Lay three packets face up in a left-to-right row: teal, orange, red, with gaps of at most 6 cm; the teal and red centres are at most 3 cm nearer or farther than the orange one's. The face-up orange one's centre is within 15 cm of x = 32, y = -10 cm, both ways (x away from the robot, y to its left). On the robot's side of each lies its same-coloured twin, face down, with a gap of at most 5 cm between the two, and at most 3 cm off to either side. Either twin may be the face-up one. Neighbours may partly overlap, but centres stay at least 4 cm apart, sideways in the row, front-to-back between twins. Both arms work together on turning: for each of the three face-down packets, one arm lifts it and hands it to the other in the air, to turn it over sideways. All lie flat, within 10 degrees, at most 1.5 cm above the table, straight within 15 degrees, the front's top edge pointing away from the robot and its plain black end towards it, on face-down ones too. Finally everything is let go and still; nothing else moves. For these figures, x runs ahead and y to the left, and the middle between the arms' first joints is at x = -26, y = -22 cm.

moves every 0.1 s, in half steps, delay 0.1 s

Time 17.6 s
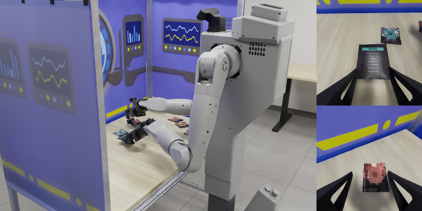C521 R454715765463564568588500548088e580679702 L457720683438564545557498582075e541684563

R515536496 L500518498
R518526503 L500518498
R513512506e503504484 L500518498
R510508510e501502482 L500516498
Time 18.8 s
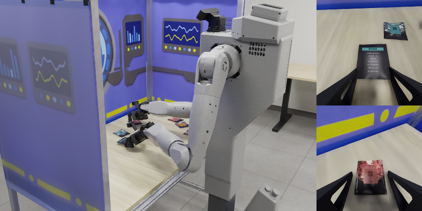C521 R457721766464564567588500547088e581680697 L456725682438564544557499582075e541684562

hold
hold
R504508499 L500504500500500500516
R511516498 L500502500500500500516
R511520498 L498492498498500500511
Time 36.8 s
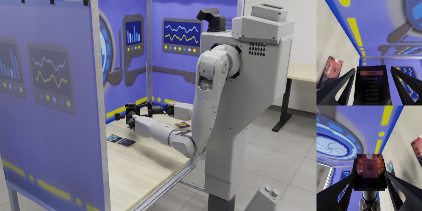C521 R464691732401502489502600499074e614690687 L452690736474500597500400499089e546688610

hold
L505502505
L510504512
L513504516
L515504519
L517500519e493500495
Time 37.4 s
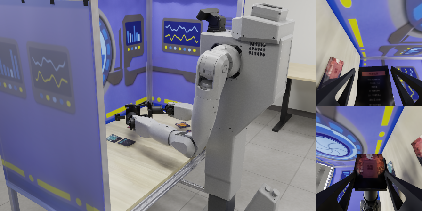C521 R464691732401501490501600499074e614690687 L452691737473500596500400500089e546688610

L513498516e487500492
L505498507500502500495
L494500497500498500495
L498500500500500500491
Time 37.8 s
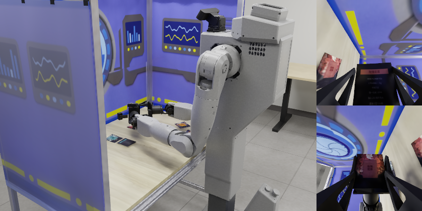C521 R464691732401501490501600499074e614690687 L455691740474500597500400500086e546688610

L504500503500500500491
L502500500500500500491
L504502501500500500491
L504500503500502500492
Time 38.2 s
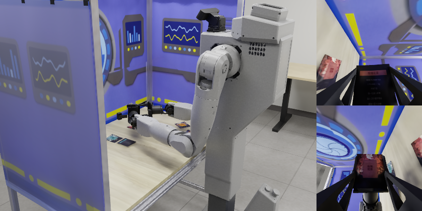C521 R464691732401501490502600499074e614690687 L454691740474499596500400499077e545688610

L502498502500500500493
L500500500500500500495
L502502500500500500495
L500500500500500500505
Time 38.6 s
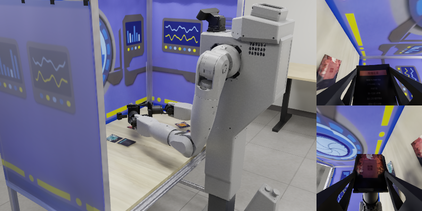C521 R464691732401501490502600499074e614690687 L454691740474499596500400499075e545688610

R500500500500500500516
R500500500500500500516
R502502500500500500512
R502502500
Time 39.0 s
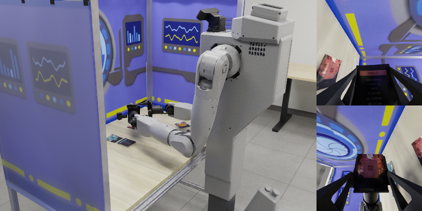C521 R464690732401501490501600499088e614690687 L454691740474499596500400499075e545688610

hold
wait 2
R511502508 L494502489498500502500
R523500518 L490504478495500505500
R553506525509500493500 L495510479484500511500
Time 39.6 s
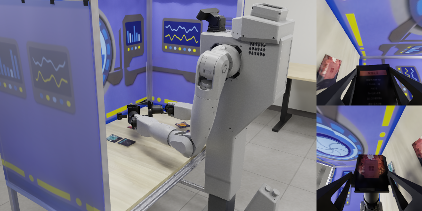C521 R464690733401501490501600499089e614690687 L454691740474500596500400500075e545688610

R576516521518500487500 L505518481473500518500
R599528501532498479500 L518516489465500525500
R609536482539496474500 L527518496463500528500
R611534470541496472500 L529522497460500530500
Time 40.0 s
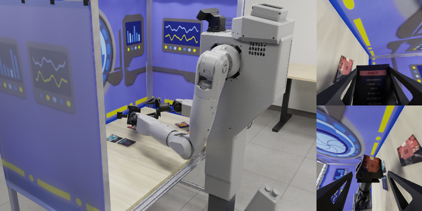C521 R480691737401511491509598516089e629690690 L455696736473517595514403521075e543688604

R605534467543498473500 L529520497459502529500
R600530460541496472500 L525518496459500529500
R600530458541496472500 L523516498460500530500
R601530464541496472500 L524514500462500530500
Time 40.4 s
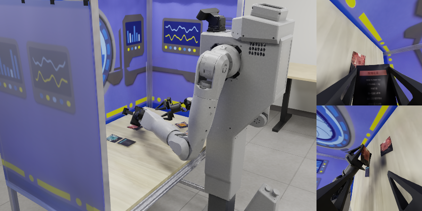C521 R498696732405530495525588541089e649688692 L461702736468538587530417547075e542689600

R602530462541496472500 L524512502462500530500
R602530462541496472500 L522514500460500530500e498498512
R600528460541496472500e595456492 L524514502460502530500e499498516
R602530460539496472500e591452489 L528516505460502530500
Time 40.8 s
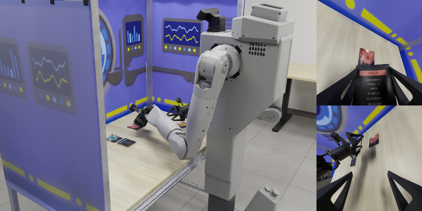C521 R520701726413549508541561568089e671679693 L467708735457556571547447570075e541688600

R600530460539496472500 L533514508461502528500
R600530458539496472500 L527516507465502525500
R601528464541496472500 L521520506468502523500
R595530467537496476500 L516532503472500522500e531502532
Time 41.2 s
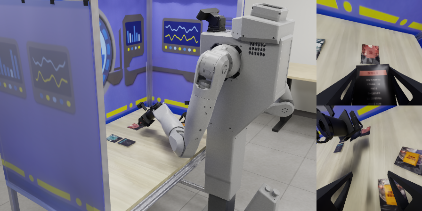C521 R539707719424560524548529583089e688669692 L473711735446563555556478580075e541688604

R588534470532496477500 L514540502475500518500e543504534
R572540484523498482500 L521544506485500508500
R556544491516498487500 L523548506489502502500
R536542502510498491500 L504534499493500503500e527502511
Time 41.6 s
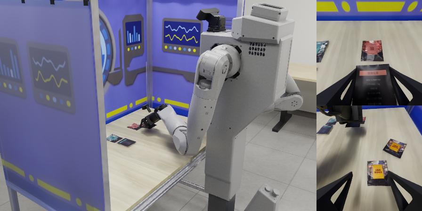C521 R555713715432564535549504587089e699660693 L476718737439564546558497581075e546688609

R521538510505498497500 L495522495e531502511
R510526512 L504516501
R510520512 L515518507
R507512509 L508516503
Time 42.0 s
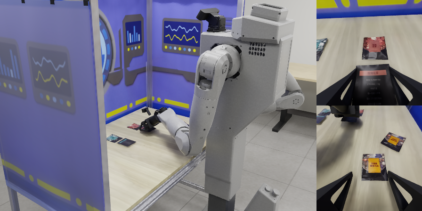C521 R559720716433565537549500587089e701658695 L475723735437564544557500582075e549688610

R505508507e500494524 L502514500e519502507
R502504502e500496522 L502508500e519502507
R503504507 L506504501
L508502503
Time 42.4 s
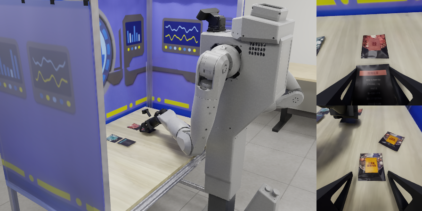C521 R560721718433565537548500588089e701657698 L475725735437564544557500582075e551689611

hold
hold
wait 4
R497504504 L500500500500500500516
R497510508 L500500500500500500516
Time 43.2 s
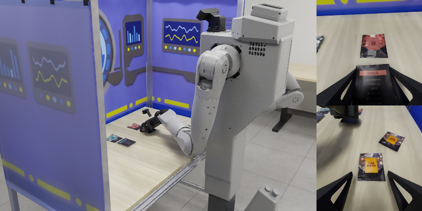C521 R560721718433565537548500588089e701657699 L475725736437564544557500582077e551689611

R498510510 L500494500500500500511
R499508508 L500488500
R499510504 L500472500
R498514502e493502515 L500462500e517500509
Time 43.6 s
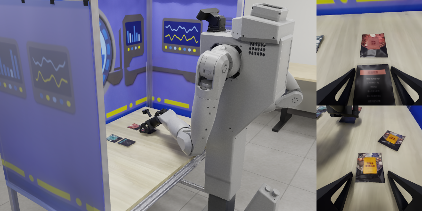C521 R560723720433565537548500588089e700657699 L476725735437565544557500582089e551689611

R498514502e493502517 L500450502e520500512
R500512502 L502450502
R501508506502500498495 L502464502
R501508504500500498495 L500478500
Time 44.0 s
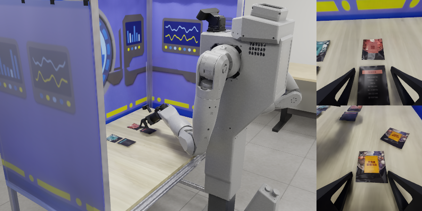C521 R559725718433565536548501588088e699658701 L476717736438565544557500582089e554689613

R501508506500502498491 L498490500
R503508505500502498491 L498494500
R505506505502502498491e501498508 L498496500
R507508505503500496491e500496510 L498496500
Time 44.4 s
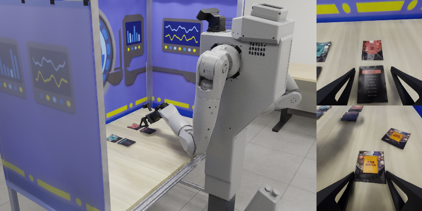C521 R558725718432564535548502588079e699658701 L476715736438565544558500582089e554689613

R507506507502500498491 L498496500
R507506507500500498492 L498496500
R506506503500500498493
R504504501500500498495
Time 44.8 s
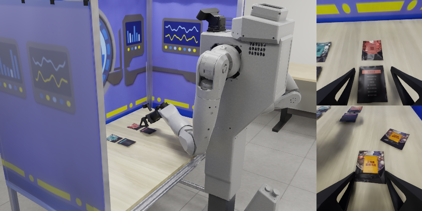C521 R558725719432564536548502588075e699658702 L476715736438565544558500582089e554689613

R504504503500500498495
R504490503500500498505 L496496499505500497500
R504474503 L492494499511500494500
R484446501493500505500 L485488495520500487500
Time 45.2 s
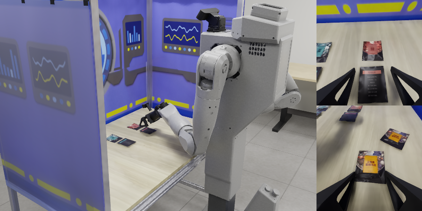C521 R559725719433565536548500588075e699658702 L476714736439565545558498582089e554689613

R461422502486500512500 L483486493528500480500
R422420505472502522500 L472482487535498475500
R393430510462502530500 L468480486539498474500
R380442516460504534500 L469478489541498472500
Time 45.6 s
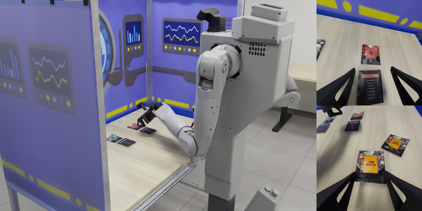C521 R552715720430566527548516586074e696660703 L471710735449562559555471578089e554689610

R380450514460504534500 L471480489541500472500e490502476
R382458513458504531500 L471480489541500472500e490502478
R382458515458504531500 L466478484539498472500
R382454516460504534500 L464478484539498472500
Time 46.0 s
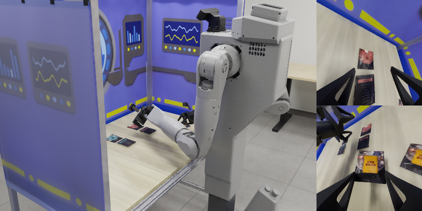C521 R530709722419557510544549575074e682672701 L465705733461551577546438564089e553689607

R382452516460504534500 L473478493541500471500
R384454517458504531500e390554465 L476480496541500471500
R384454517458504531500e385550462 L475486494540500470500e492500499
R382452515456506533500 L475486492540500470500e486500498
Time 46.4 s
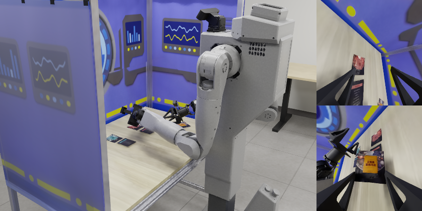C521 R509704726409542498534576555074e662682697 L458697731469531590529413540089e553689608

R382452513458504533500 L467484488539500472500
R384450513458504533500 L465482490535498473500
R385452519458504531500 L474480498532498477500
R396454517463504528500 L492482513528502480500e482498501
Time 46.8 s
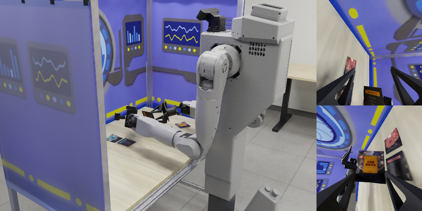C521 R487698728403522490518594527074e641689692 L451694728472512595511402515089e552689608

R407456513467504527500 L499488518523502484500e479498494
R427460510474504522500e417504476 L497496516512500492500
R442466508481504517500e433500478 L496500511507496495500
R461476504486502512500 L507500517
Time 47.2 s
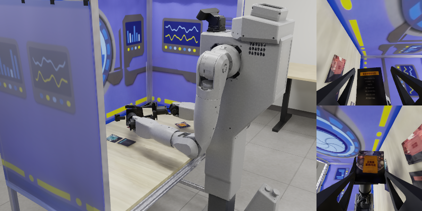C521 R471693731401505489504600507074e623690690 L452691732474500597501400501089e550689609

R475480502490502510500 L509502516e489500492
R488480502497502508500 L506500511e486500487
R495484503
R498484502 L485502491
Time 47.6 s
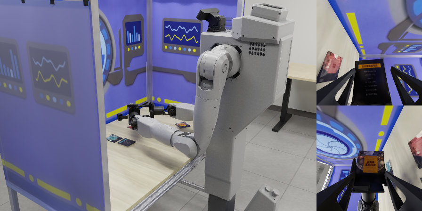C521 R467692731401501489501600502074e618690688 L455690735475499597499400499089e550689609

R498486502 L492504497
R498486502 L496502497
R498486502
R498488500
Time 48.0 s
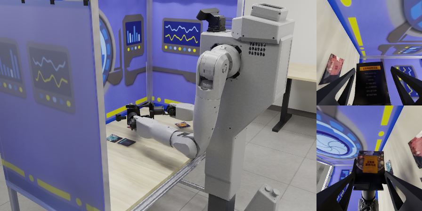C521 R467692731401501489501600501074e618690688 L453691734474499597500400499089e549689609

R498492500
R500496500
hold
hold
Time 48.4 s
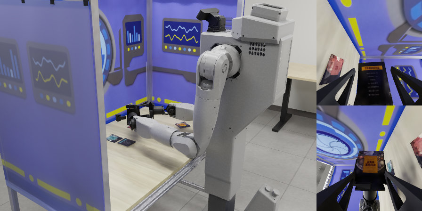C521 R467691731401500489500600501074e618690688 L453691734474499596500400499089e549689609

hold
L503502507
L508504515
L513504520
L513502520e492498499
L511500518e489498496
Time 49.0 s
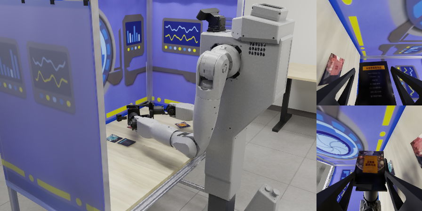C521 R467691731401500490500600501074e618690688 L455692736473500596500400500089e549689610

L508500513
L493502503500498500495
L496500501500500500495
L498500502500500500491
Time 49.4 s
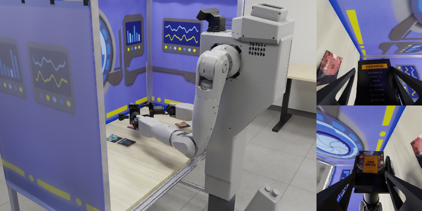C521 R467690731401500490500600501074e618690688 L457692739474499597500400499088e548689610

L500500500500500500491e491500492
L500502500498500500491e491500492
L496504497498500500491
L500502500500500500491
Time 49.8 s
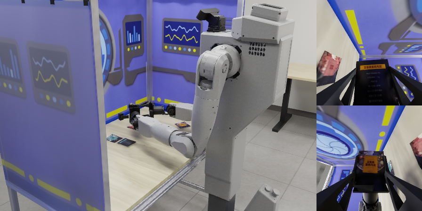C521 R467691731401500490500600501074e618690688 L457691739474499597500400499078e547688609

L500502500500500500492
L500502500500500500493
L500502500500500500495
R500498500500500500516 L500502500500500500505
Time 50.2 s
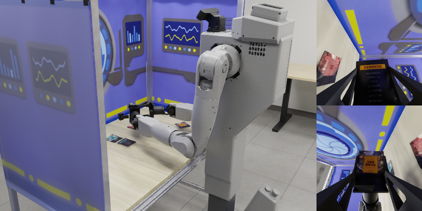C521 R467691731401500490500600501074e618690688 L457691739474499597500400499076e547688609

R500498500500500500516
R500500500500500500511
hold
L502496500
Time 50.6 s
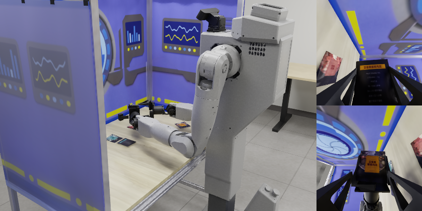C521 R467690732401500490499600501089e618690688 L457692739474499597500400499076e547688608

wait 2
R510502512 L494500489498500502500
R523500522 L488502476495500503500
R549506537508504491500 L487510467482500511500
R570512544515508482500 L492518464473500518500
R581526536523512469500 L502518466465500525500
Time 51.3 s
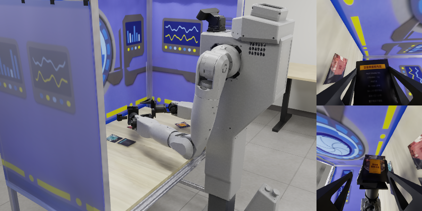C521 R472689736400502491502600504089e622690689 L454694735474506596505400508076e545689605

R583532526531514463500 L509522469461500528500
R577526515531512461500 L515520470460502530500
R573526510531512461500 L511520469460500530500
R569524510531512463500 L509520469459500529500
